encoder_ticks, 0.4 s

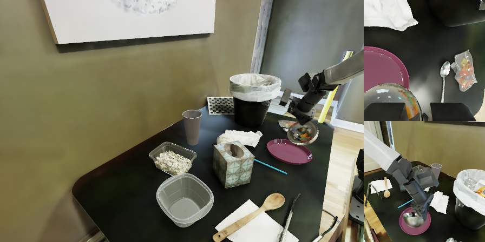R joints -47 101 63 -25 -1 -59, 241 -313 138, 33 -33 -88, 14 -91 39, 4. Camera 138 604 546, 62 -63 -46, -72 -69 -3
1508,3192,2765,1768,2034,1373,4

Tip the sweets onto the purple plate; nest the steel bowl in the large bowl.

1505,3164,2748,1796,2025,1354,0
